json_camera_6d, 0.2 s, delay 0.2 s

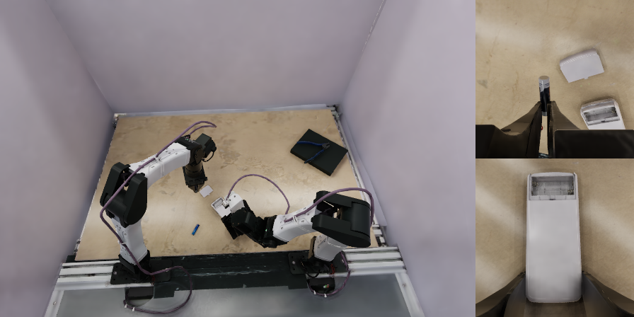R -15 235 961, -53 -15 84, 74 -56 37, 54. L -165 115 982, -15 45 88, 95 -17 25, 9. Camera 945, -2 -56 -83
{"right": {"position": [-0.015, 0.235, 0.961], "rotation": [-0.414, -0.813, -0.410, 0.742, -0.562, 0.365], "gripper": 0.054}, "left": {"position": [-0.165, 0.115, 0.982], "rotation": [-0.266, -0.875, 0.405, 0.953, -0.175, 0.249], "gripper": 0.009}}

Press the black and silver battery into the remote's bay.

{"right": {"position": [-0.010, 0.242, 0.964], "rotation": [-0.443, -0.810, -0.384, 0.730, -0.575, 0.370], "gripper": 0.014}, "left": {"position": [-0.137, 0.131, 0.970], "rotation": [0.135, -0.857, 0.497, 0.987, 0.160, 0.008], "gripper": 0.000}}
